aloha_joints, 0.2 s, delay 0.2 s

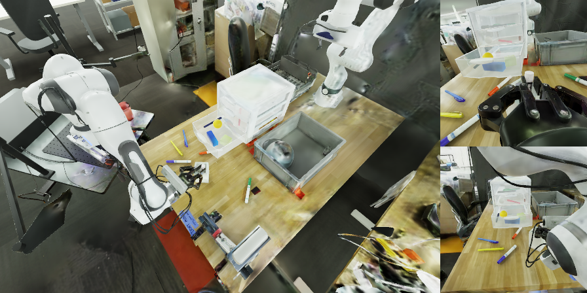R joints -15 55 -17 -96 94 88 38, 653 -76 117, 47 87 -16, 86 -49 -14, 17. Camera 861 -492 924, -16 57 -81, 97 26 0
[-0.263, 0.959, -0.301, -1.684, 1.639, 1.536, 0.657, 0.20]

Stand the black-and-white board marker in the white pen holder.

[-0.260, 0.950, -0.303, -1.695, 1.637, 1.536, 0.658, 0.00]
